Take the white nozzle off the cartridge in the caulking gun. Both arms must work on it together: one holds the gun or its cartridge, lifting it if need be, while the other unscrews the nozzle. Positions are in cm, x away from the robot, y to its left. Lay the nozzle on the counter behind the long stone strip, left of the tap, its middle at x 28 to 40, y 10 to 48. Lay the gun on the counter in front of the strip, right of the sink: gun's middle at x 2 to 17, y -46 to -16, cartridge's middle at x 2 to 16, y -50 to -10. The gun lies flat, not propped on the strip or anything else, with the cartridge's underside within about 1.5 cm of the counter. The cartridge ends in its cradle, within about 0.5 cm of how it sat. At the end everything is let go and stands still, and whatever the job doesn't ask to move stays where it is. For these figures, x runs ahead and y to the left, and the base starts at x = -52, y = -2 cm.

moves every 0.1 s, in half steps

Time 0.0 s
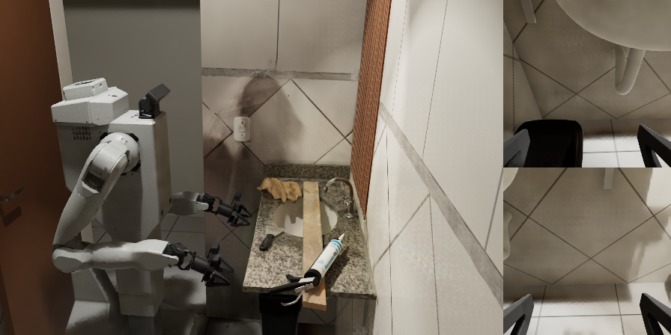C520 R481747632592536486486500401089e325737660 L500748754593535487486499401089e342738769 E500542

R499476496501502506489 L499490494504502497460 B500500498 E499499
R499450492501502510489 L496480488509504493460
R500422488503502510494 L493470481511506490463
R504410487503504510500 L494466483513508488483
R503414490504504514500 L492466487513508488500
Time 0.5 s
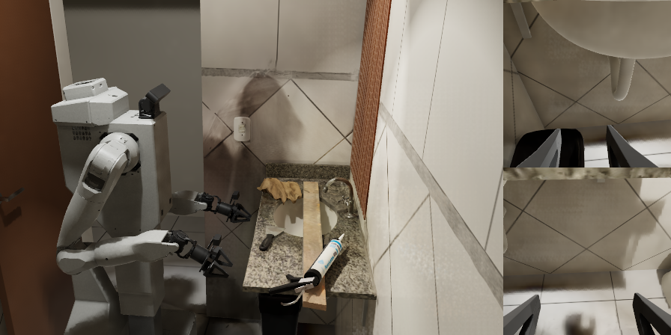C520 R480737629586548485483500401077e330739658 L500743750594530485482506402037e341737771 E500542

R503436495503502508500e537514477 L495478491509504493500
R505450493500502502500e528510472 L494470485511506490500
R501462496499500506500 L491458475516510486500
R500472498501500506500 L490446469520512483500
R502468500 L490448473520510483500
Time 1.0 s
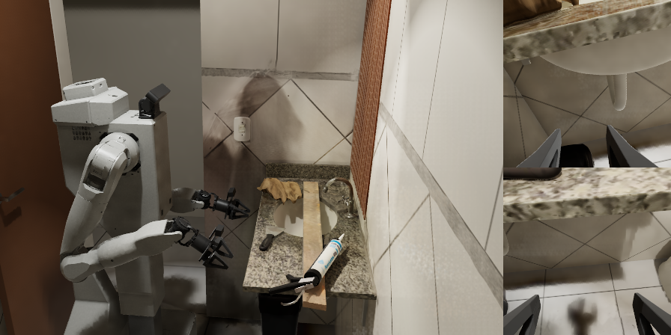C520 R480728628583553483479502402077e336741647 L498734744596522481477520405037e341736778 E500542

R501456494497498505500e517476316 L490448471518510483500
R503444492499500510500e540462289 L490448469518512483500
R507430495500500514500e568454273 L490446471520512481500
R508414485498500516500e590438256 L490446473520510481500
R510404483498500518500e595416281 L490446471518510483500
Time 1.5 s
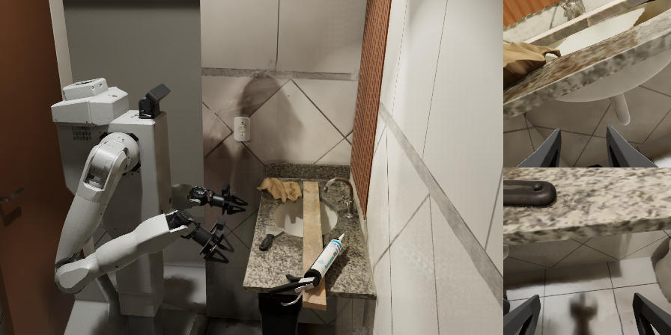C520 R481720626581556483477503403077e341737622 L496722736596512475473538412037e342734786 E500542

R510400485499500520500e584408333 L492446469518512483500
R512402482497500521500e570402373 L492440471518512481500
R514412482496498513500e553406412 L494440473520512483500
R511442492495500509500e524424466 L496460482513506490500
R510458499499500508500 L498460482513506488500
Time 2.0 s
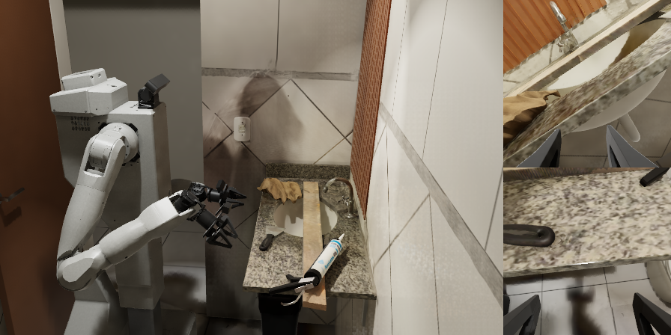C520 R484704622576562482477501403077e352721602 L494712730595503469472552420037e344723793 E500542

R508466503503500510500 L498454474516508486500
R514450496501502508500 L497450464518512485500
R515446492501500504500 L502446469518512483500
R512458496499502506500 L504462483513508488500
R512458498499500508500 L504466481513508490500
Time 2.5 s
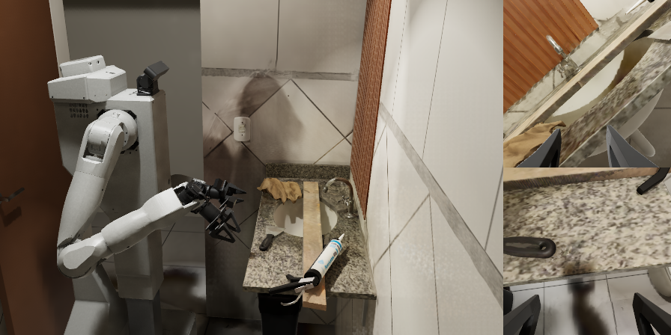C520 R487698621573566482475501403077e354709603 L494704723592497462473565429037e348711796 E500542

R516452500501500508500 L504464471516508488500
R521446493501498504500 L505458461518512483500
R516456496499502506500 L507466481511506488500
R516458496499502506500 L508468483513506488500
R524450495499500508500 L508468473516510486500
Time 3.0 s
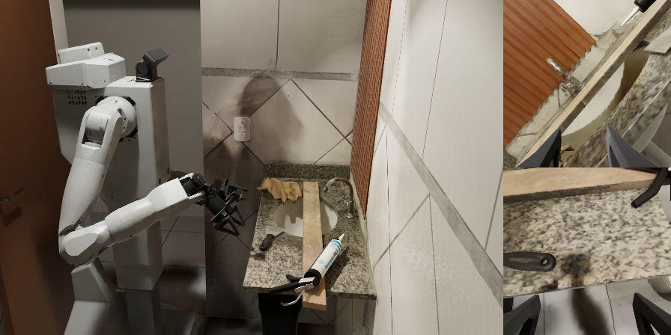C520 R491691619570569482475501403077e359696601 L495699716589492455476575439037e354700798 E500542

R531440492499498508500 L507468461518512485500
R546432482493490509500 L514464470516510484500
R555434472487484510500 L515466476514508486500
R558438466485482508500 L511474478515508488500
R565450457481474507500e574368361 L512480472516508486500
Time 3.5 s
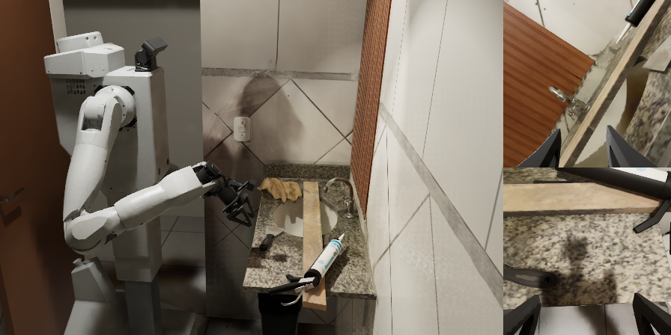C520 R502680616568572486484495401077e370677586 L497694709584487448482585450037e362693799 E500542

R569466456476466505500e570352361 L515484466518510485500
R570480454473458506500e563342368 L519484463518512483500
R575488445469454506500e562338380 L523482465518512481500
R578488437467450507500e564340394 L523486465518512483500
R583484430464448505500e564344408 L523488463520510483500
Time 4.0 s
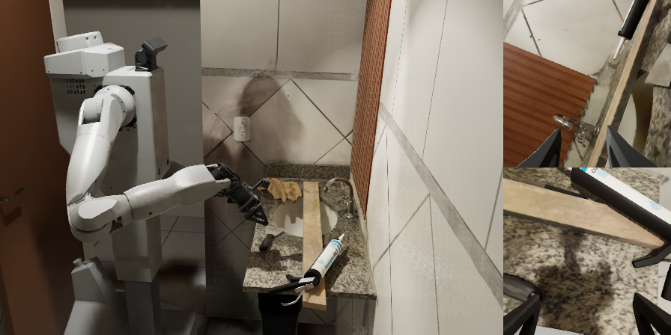C520 R513680613568573493509483402077e381658568 L501691699577485438490593465037e373695799 E500542

R585488428464446505500e564350423 L523490461520510481500
R587494426463442507500e566358435 L525492460518512483500
R588496421461438509500e569366446 L525490464518512483500
R593496415457434510500e572374454 L525488464520510483500
R598498408455430510500e578380463 L525490464520510483500
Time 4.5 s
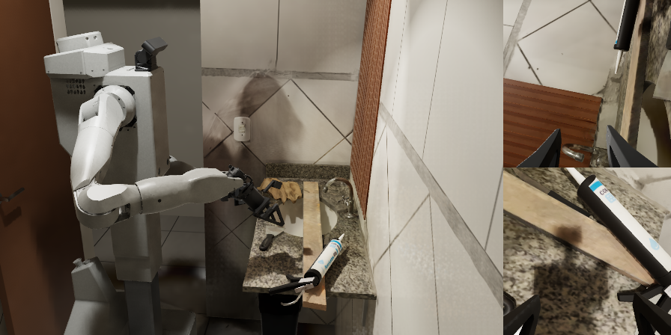C520 R524680610569572500531471409077e389645562 L507689689569485429501598480037e385696798 E500542

R602500403451426511500e581388471 L525492462518512483500
R604502401447422513500e586398480 L525492462520512481500
R601502399447422513500e589408488 L526492466518510483500
R588502405452430515500e580418491 L517492479513506490500
R580502406452434515500e576428496 L514494484511506492500
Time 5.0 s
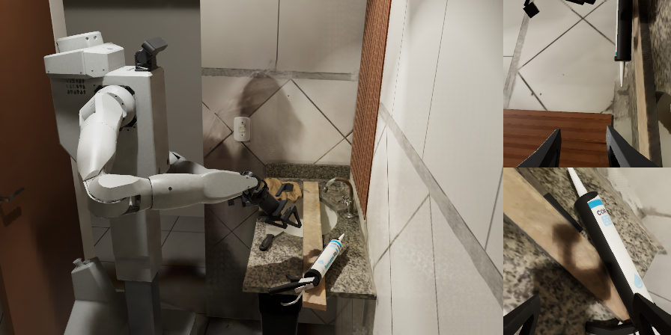C520 R535681604568573508552460425077e398636560 L512687681562486422512599492037e397696796 E500542

R571500412454440514500e571438500 L512496482511506490500
R562498421459448514500e565448503 L509502481511506492500
R552494434467458513500e555460507 L510498486507504493500
R540492456475468509500e545472508 L509494491505504493500
R533486473484482504500e533482508 L507498491507502495500
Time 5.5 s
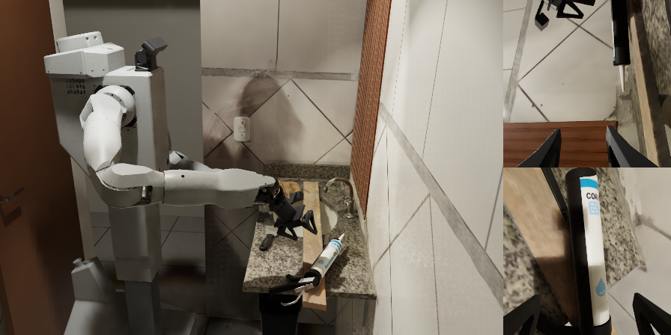C520 R545682592560579509573450452077e407630560 L514688678558488420517599497037e402695796 E500542

R523486491494490499500 L503498490507504495500
R514494500496490501500 L505498489505504495500
R508506499497490505500 L507498491505504495500
R504506499498496502500 L505498495
hold
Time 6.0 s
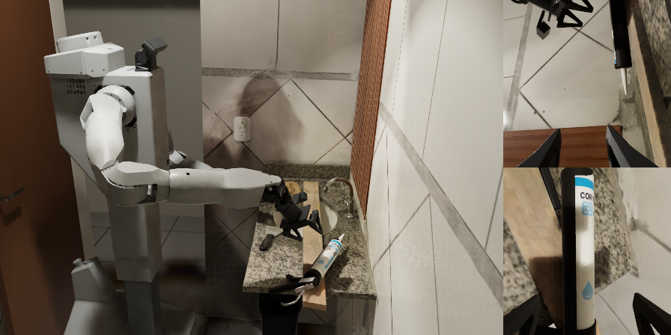C520 R548682591559580511576450459077e410629561 L515687676556488418520598500037e405695795 E500542

hold
hold
hold
hold
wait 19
R509516495503498506500
